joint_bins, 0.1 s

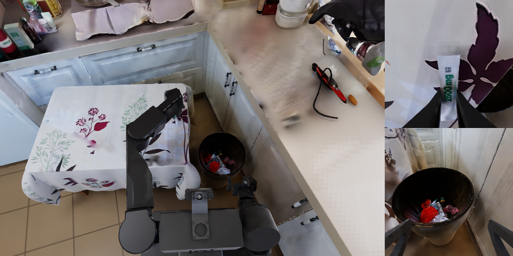R joints 31 6 -5 -134 -8 1 33, 286 -231 -77, 94 2 -34, 3 -100 1, 99. L joints 95 -6 -105 46 114 61 -79, 605 100 34, -4 0 -100, 39 -92 -2, 18. Camera -103 35 1054, 52 -2 -85, -3 -100 1

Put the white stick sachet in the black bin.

128 128 128 128 128 128 128 253 130 129 128 129 128 131 128 35
